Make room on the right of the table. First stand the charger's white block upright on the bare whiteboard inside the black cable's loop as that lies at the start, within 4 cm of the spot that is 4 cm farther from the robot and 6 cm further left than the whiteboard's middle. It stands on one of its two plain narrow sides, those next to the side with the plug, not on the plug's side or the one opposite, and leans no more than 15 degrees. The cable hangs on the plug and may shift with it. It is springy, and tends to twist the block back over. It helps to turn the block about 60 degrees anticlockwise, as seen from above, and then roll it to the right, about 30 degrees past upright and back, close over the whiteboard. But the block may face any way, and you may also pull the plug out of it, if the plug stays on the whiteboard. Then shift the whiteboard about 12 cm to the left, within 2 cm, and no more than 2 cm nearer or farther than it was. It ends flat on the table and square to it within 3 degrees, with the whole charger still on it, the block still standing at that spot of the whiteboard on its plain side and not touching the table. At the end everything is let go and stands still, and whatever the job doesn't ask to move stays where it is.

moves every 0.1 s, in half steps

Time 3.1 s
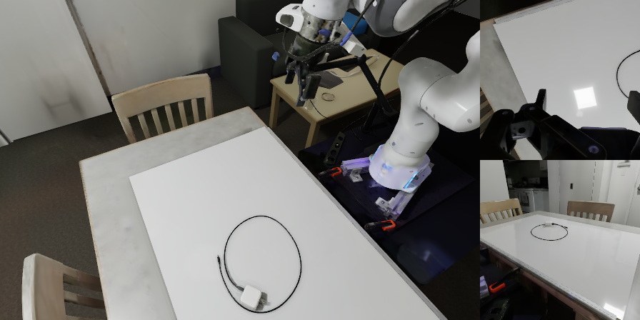C548 R533610402487599509520512403088e660531413

R494512481498512500500
R488522462498524502500
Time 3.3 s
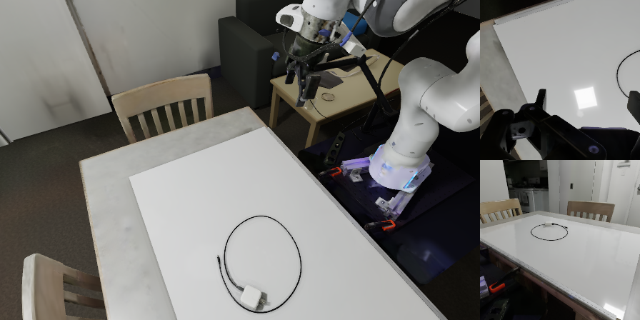C548 R533611402487599509518512402088e660531413

R471550412497554505500
R457574370493576508500
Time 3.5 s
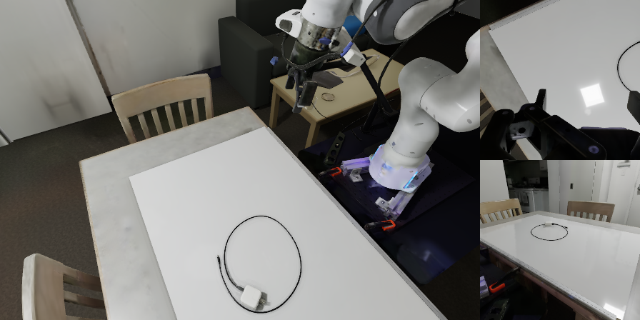C548 R531613396487599510505511401088e657530411

R447592344492592508500
R442602337491600506500
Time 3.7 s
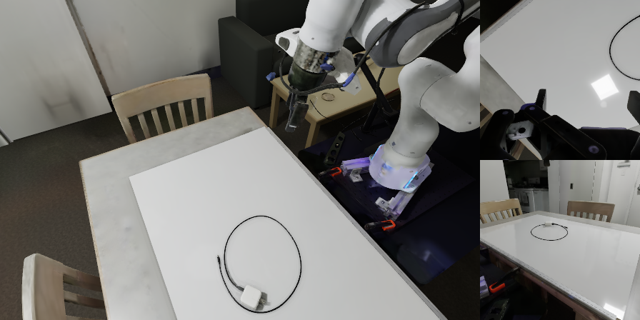C548 R529620384486598512482509402088e651528407

R436602340491606506500
R431598341489608506500
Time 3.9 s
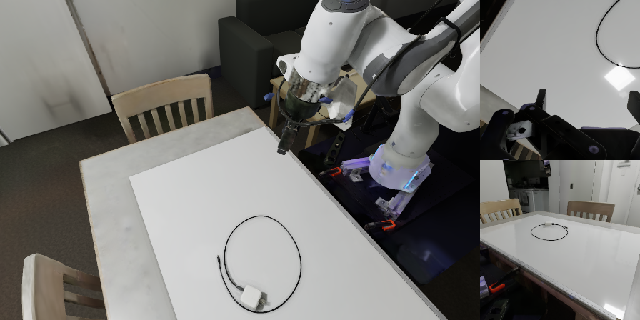C548 R526628372487598514458507410088e642526402

R426594338489608506500
R423596337487608507500
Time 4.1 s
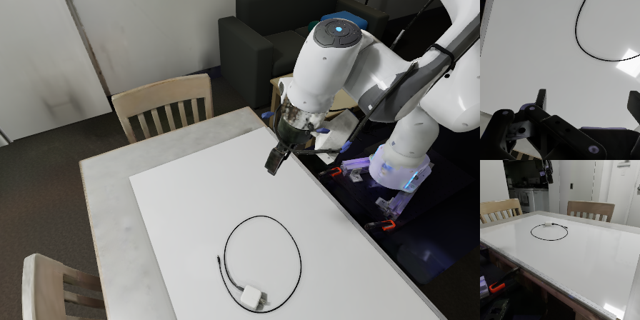C548 R523635360489598514435503424088e631525398

R423596345497602507500
R435572389503574503500
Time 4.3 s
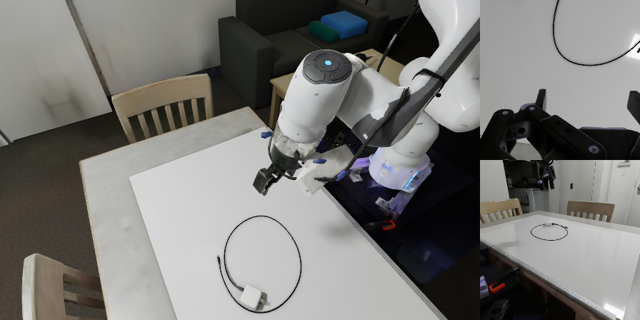C548 R519641349490598515419501442088e620526394

R434578387513574501500
R435584381520582500500
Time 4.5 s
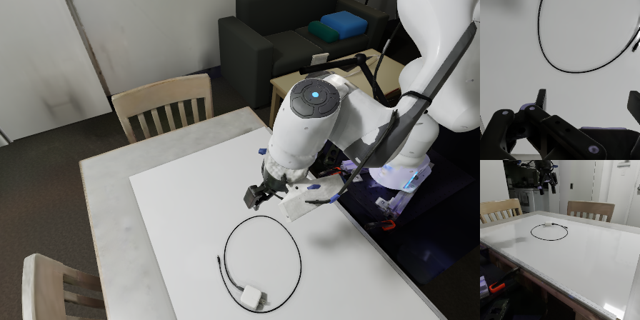C548 R516647342493598519410501457088e609529390

R433594361527594500500
R431608341531598501500
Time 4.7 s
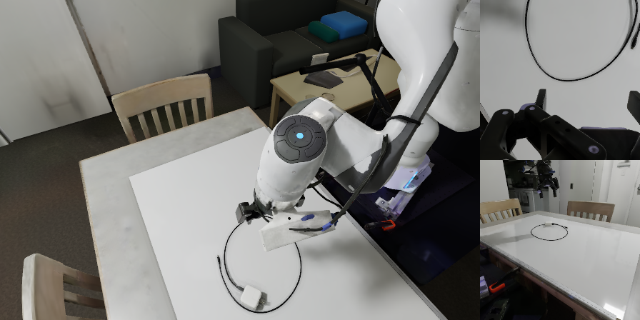C548 R513653332497597526402503478088e597535384

R427618334533600501500
R426614350533594501500
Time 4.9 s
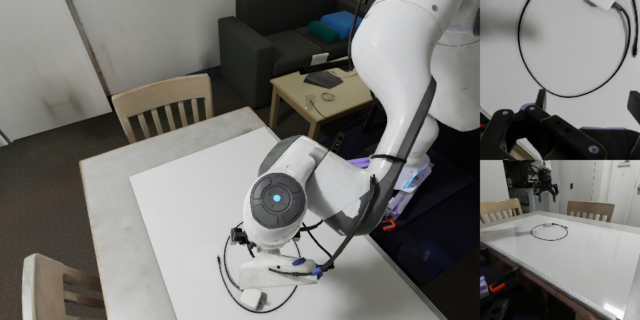C548 R512661321506594533400505502088e585545375

R424604365531586501500
R417572381524572505500
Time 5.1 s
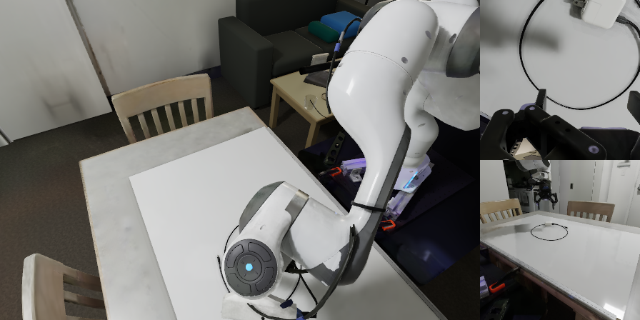C548 R512673315515590542403506522088e576559365

R408536387514560509500
R409504403503542512500e473656414
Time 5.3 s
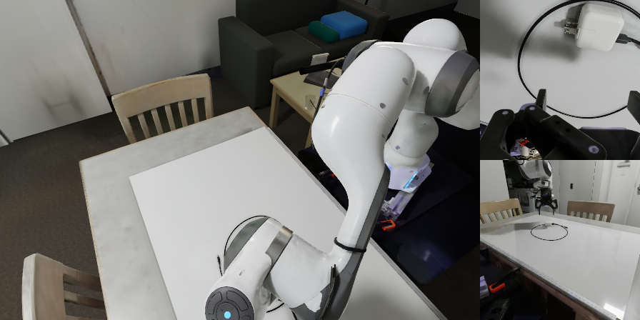C548 R510681310520587546406504534088e572571358

R417486422493528514500e493606440
R441478445492516510500
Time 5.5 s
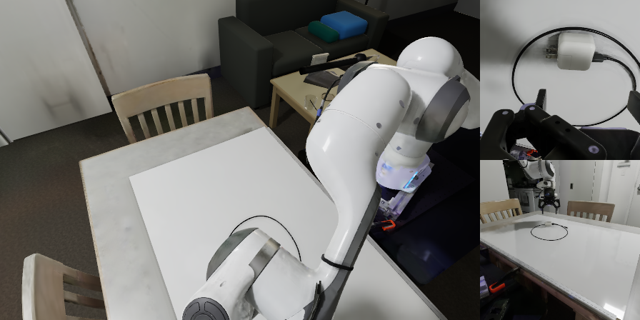C548 R504681306519588543408501540088e571578354

R475492471497508503500
R494502483
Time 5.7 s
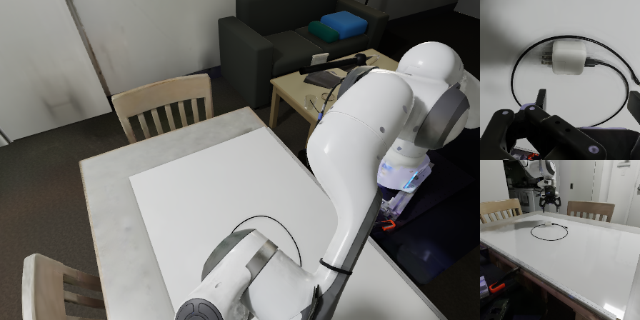C548 R501679303518589541409499542088e571581353

R500506490
R501502494
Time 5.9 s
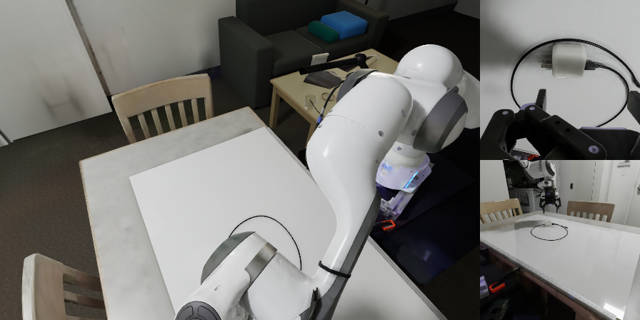C548 R501680303518589542409499542088e571582352

R501496494
R503492493
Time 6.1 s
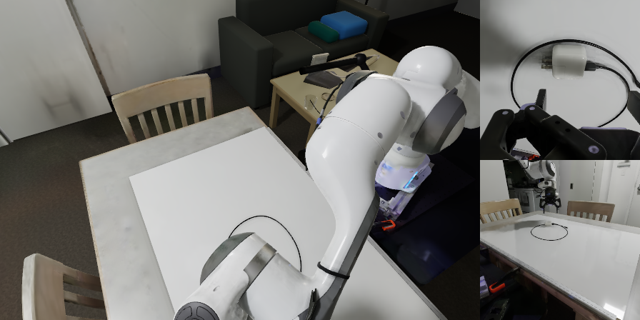C548 R501681302519589541409499542088e571583352

R501492494
R501496496
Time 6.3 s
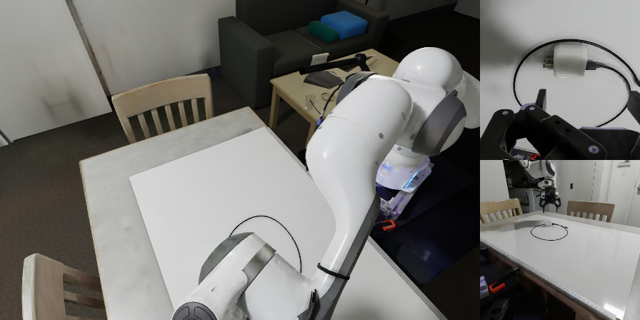C548 R501680302519589541410500543088e571583352

hold
hold
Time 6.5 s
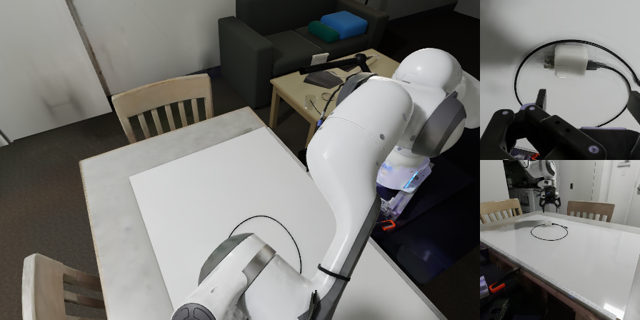C548 R501680301520589541410500543088e571584351

R498504502
R498502502
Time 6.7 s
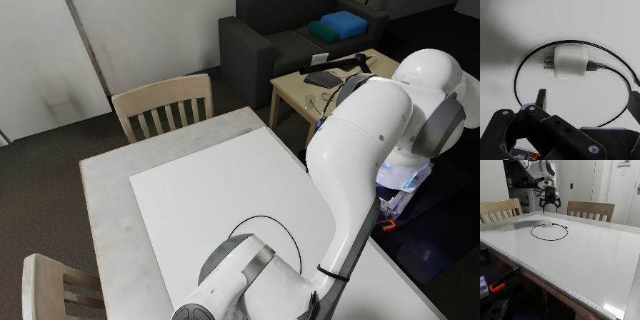C548 R501680302520589541410500543088e571584351

hold
hold
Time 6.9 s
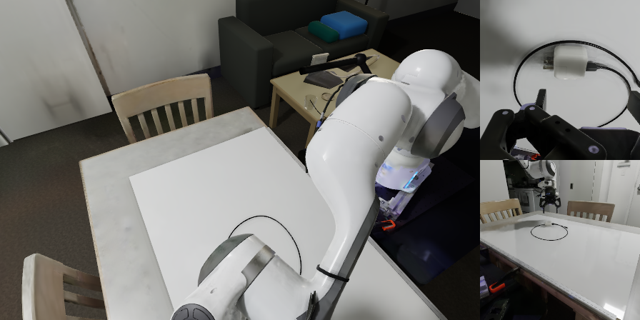C548 R501680302520589541410500543088e571584351

hold
R505516495500500500491
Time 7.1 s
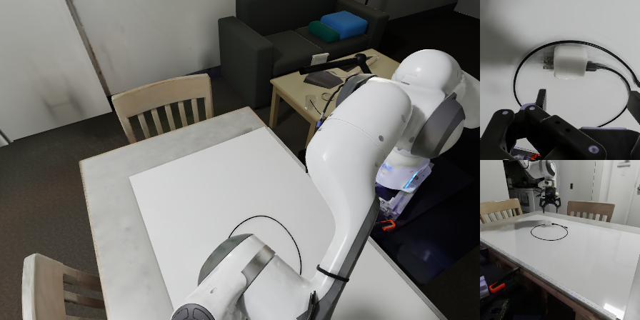C548 R501680302520589541410500543087e571584351

R510534490500502500491
R515552482500504500493
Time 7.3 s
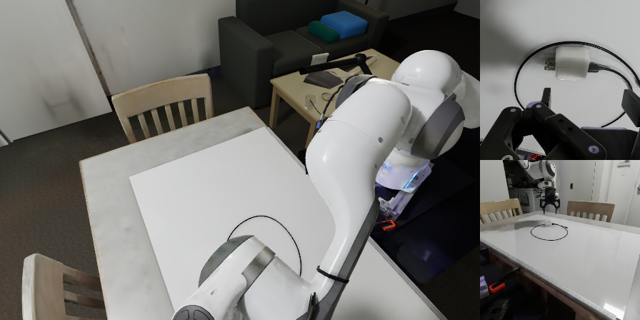C548 R502682301521589541410501543079e571585351

R513564477
R508570480e511538475
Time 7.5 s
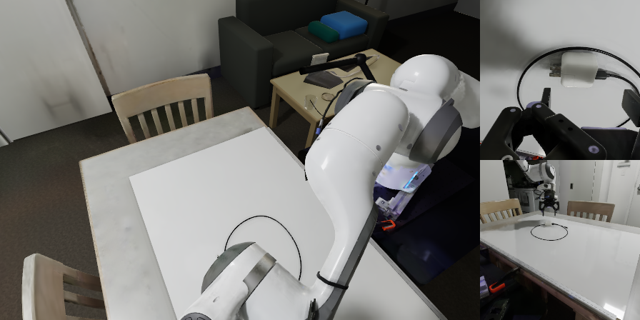C548 R504686301522588542410502543079e571587350

R501570485497506505500e513534475
R496558493499504506500
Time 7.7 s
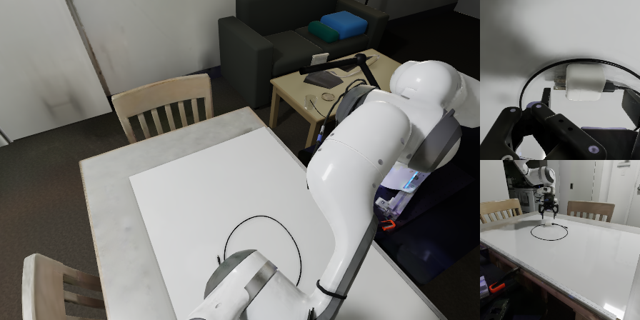C548 R505691300523588541411502545079e572590348

R493546495499500506500
R491532498
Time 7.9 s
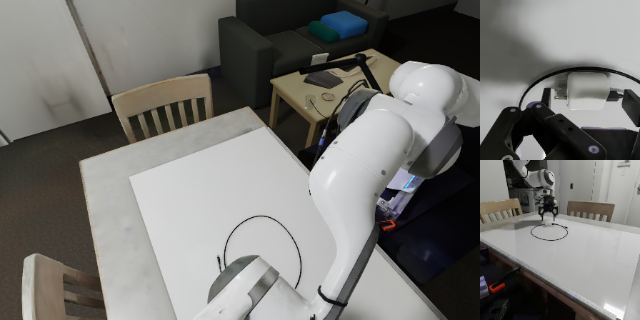C548 R505694300522588542410501545079e573592347

R491524498
R489514498
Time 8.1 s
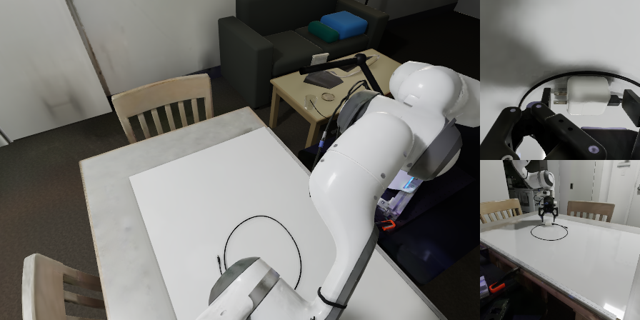C548 R505695300521588542410501544079e573592347

R491510498e507500492
R491508496e507498492
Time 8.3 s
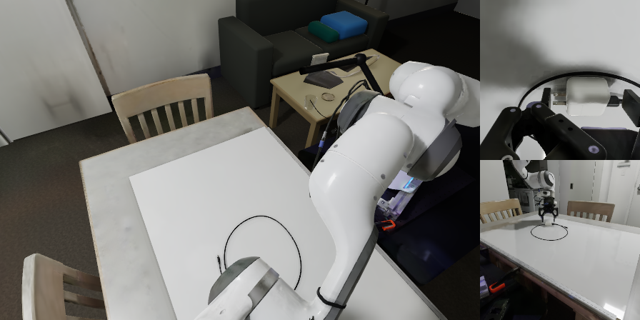C548 R505696300522588542411501545079e573592346

R491508496
R493508495
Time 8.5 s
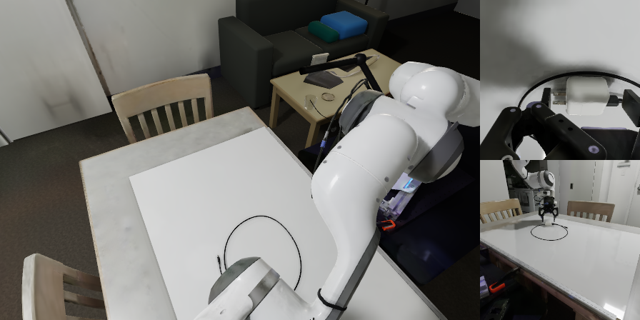C548 R505695300521588542410501545079e573592346

R493510497
R494508499
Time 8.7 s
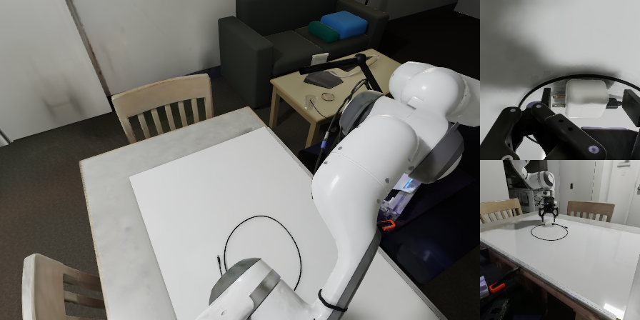C548 R504696300521589541410500544079e574593346

R496506501
hold
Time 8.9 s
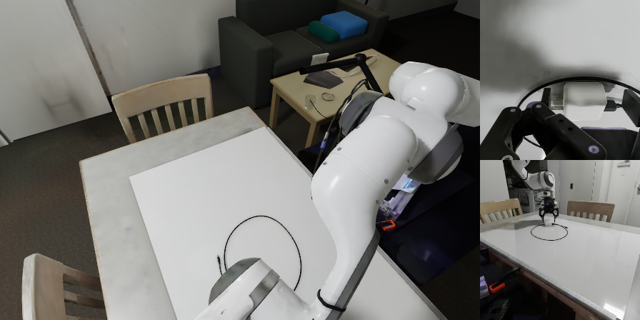C548 R504697300520589541410500544079e574593346

hold
hold
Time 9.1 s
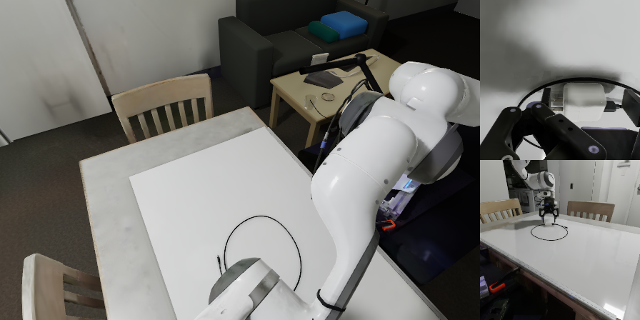C548 R504697300520589541410500544079e573593346

hold
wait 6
R502498502500500500460
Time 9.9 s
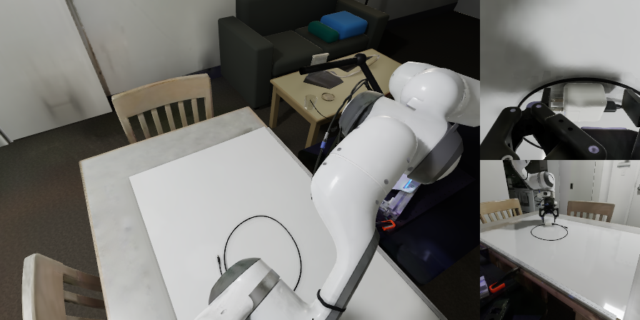C548 R504697300520589541410500544078e574593346

R502498502500500500460
R502498502500500500460
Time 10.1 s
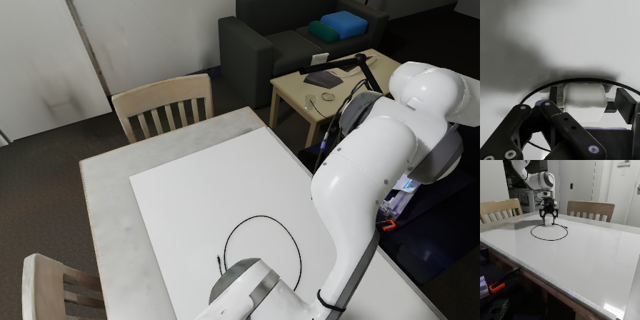C548 R504697300520589541410500544061e574593346

R502496502500500500460
R500496502500500500460
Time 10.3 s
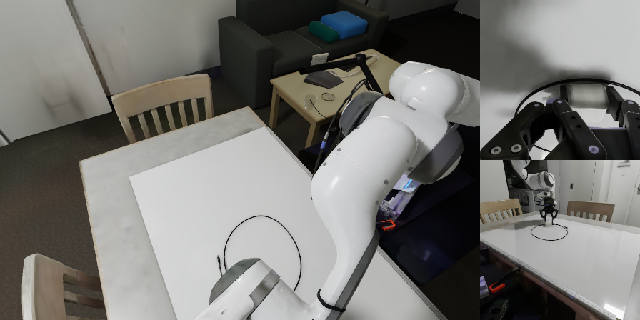C548 R504697300520589541410500544046e574593346

R500494500500500500460
R500496502500500500460
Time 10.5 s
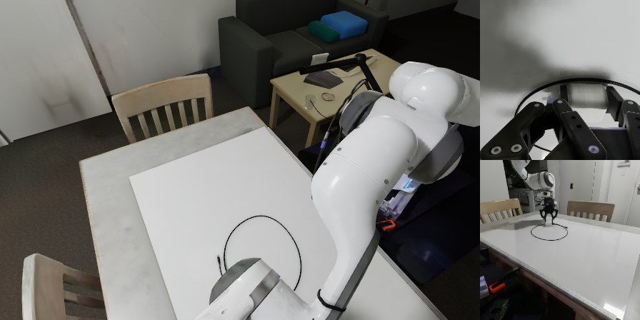C548 R504697300520589541410500544046e574593346

R500496500500500500460
hold
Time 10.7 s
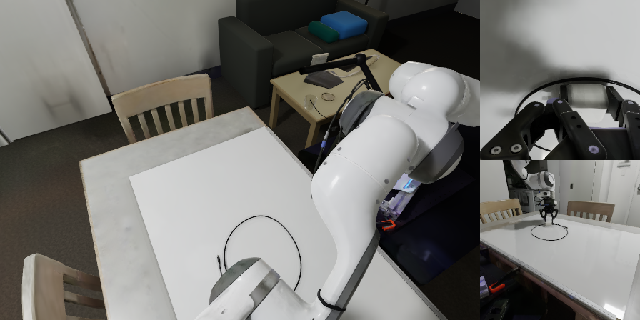C548 R504697300520589541410500544046e574592346

hold
hold
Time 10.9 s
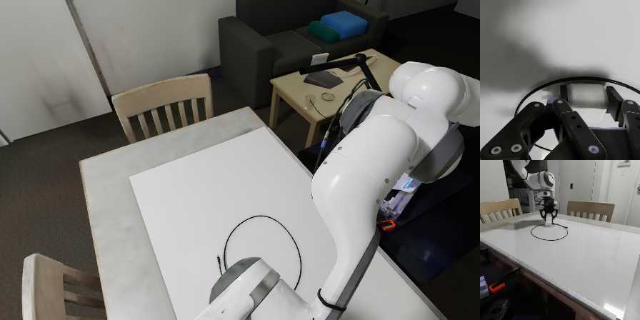C548 R504696300520589541410500544046e574592346

hold
R500494500
R498488498
R501484506500492500490
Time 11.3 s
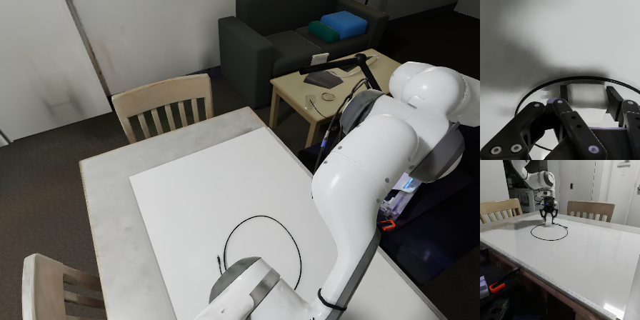C548 R504696299520589541410500544046e574592346

R507480513500482500490
R514484526500464500490e539426490
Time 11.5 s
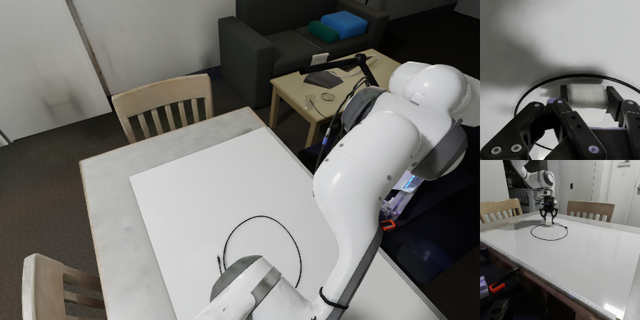C548 R504695300519590540409501540046e575589346

R519486539502450502490e551406489
R527488549504440501490
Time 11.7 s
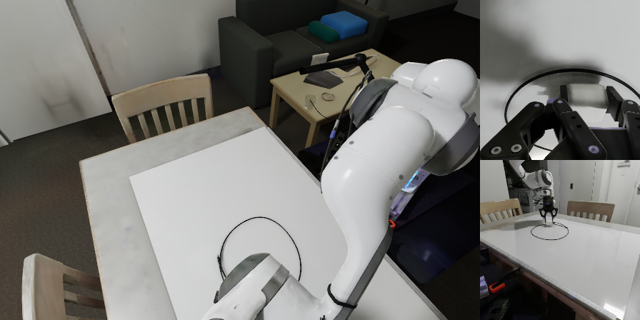C548 R504695301513590542404501529046e577584345

R535490556504438501490
R536490562504434501490
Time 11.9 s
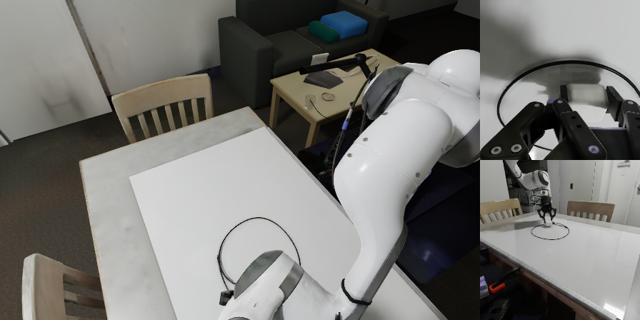C548 R506695304507590544401500514046e581577345

R535488566504434501490
R533488567502432502490
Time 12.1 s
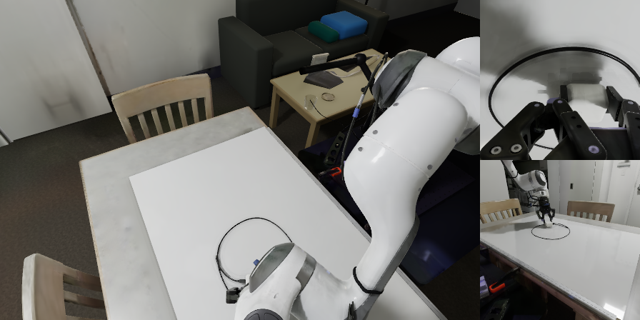C548 R508695308500590545400500498046e584571346

R533488565502432502490
R532488563502432500490
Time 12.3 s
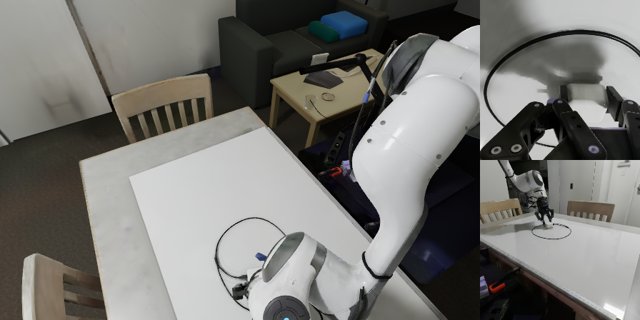C548 R510695312492589544402500482046e587565348

R534490560502432500490
R528492551502438502490
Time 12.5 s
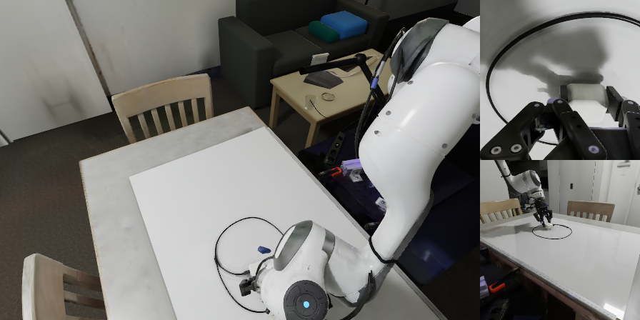C548 R512696316486589542406501467046e589560350

R524494544500444502490
R517496533500454502490
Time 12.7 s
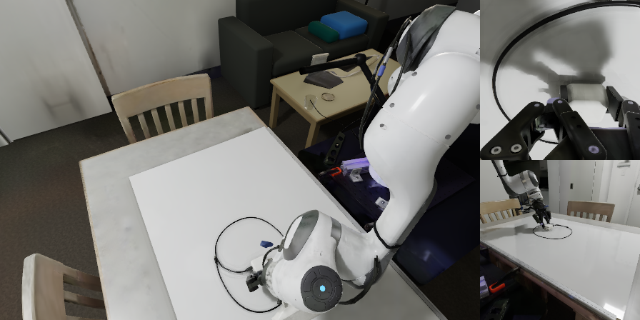C548 R514696320481590540410501456046e591556352

R511494524500462502490
R503494512502474502490
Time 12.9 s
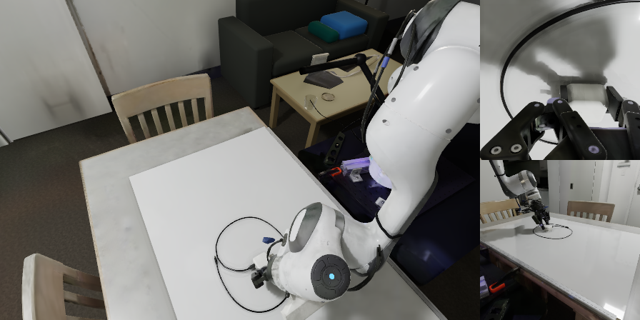C548 R516697322478590538414501449046e592554353

R494496501503482503490
R489496494503488503490
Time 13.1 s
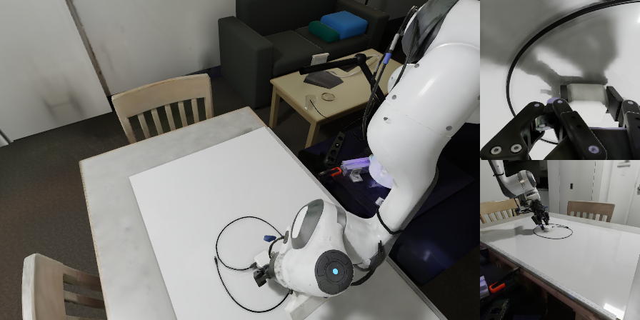C548 R517697323478590538415501447046e593553354

R486498491501492504490
R484498491501492504490
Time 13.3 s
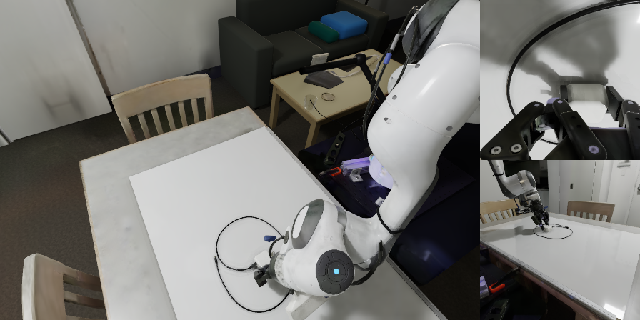C548 R517697323477590538416501446046e593553354

R484498491501492504490
R484496491501492504490
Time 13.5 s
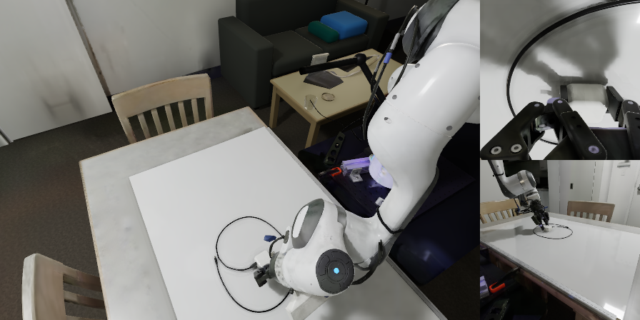C548 R517697323477590538416501446046e593553354

R484498491501494504490
R483498489503494503490
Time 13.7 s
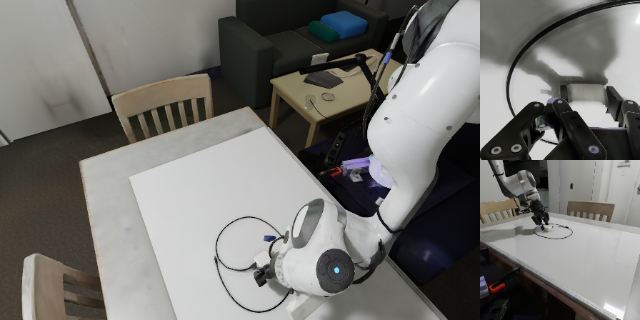C548 R517697323477590537416501445046e593553354

R486498491503494503490
R488498492
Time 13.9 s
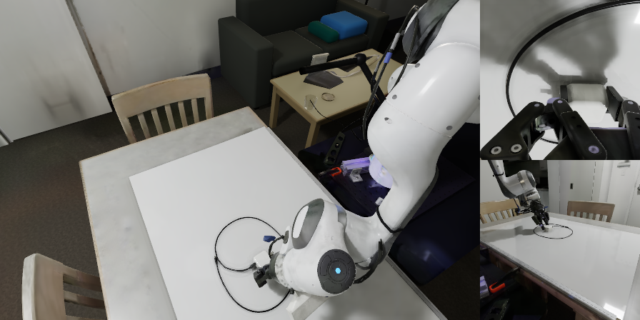C548 R516697323476589537417501444046e593553354

R490498492
R490500494
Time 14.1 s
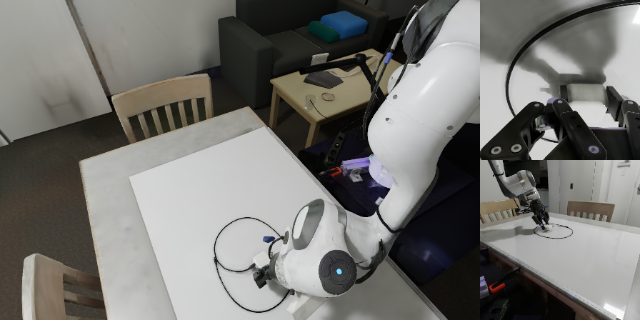C548 R516696322475589537418500443046e593553354

R493502495
R496504499
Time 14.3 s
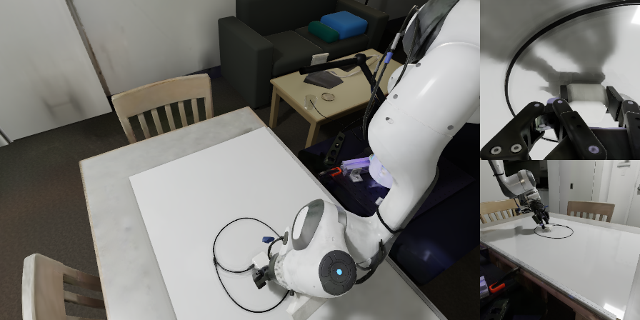C548 R515696322474589537418500443046e593553354

R498506500
R500506502
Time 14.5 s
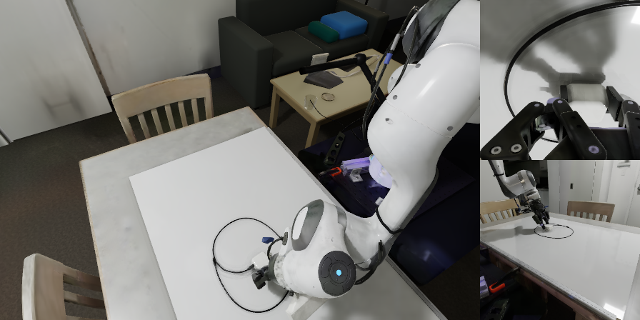C548 R515696322474589537418500443046e593553354

R500504502
hold
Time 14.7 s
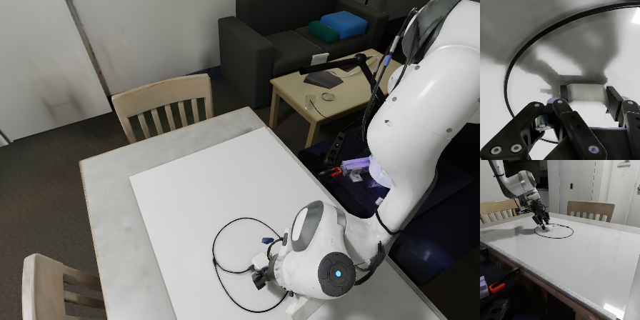C548 R515697322474589537418500443046e592554353

hold
hold
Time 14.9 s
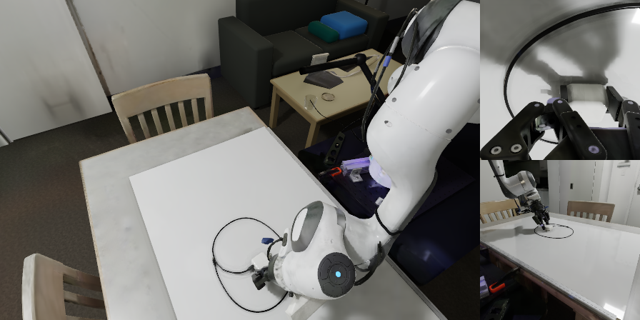C548 R515697322474589537418500443046e592554353

hold
hold
hold
